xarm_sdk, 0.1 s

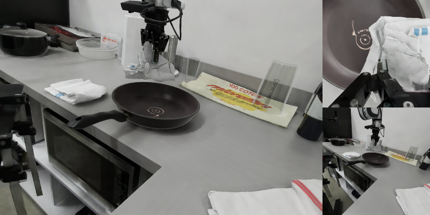R 596 144 179, 0 -1 -100, -24 97 -1, 42. Camera 302 -526 343, 43 79 -43, 90 -41 14
arm.set_servo_cartesian([596.1, 144.0, 179.0, -179.5, -0.4, -166.2])
arm.set_gripper_position(401)

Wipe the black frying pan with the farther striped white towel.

arm.set_servo_cartesian([573.6, 169.6, 196.7, -180.2, -0.4, -164.9])
arm.set_gripper_position(18)
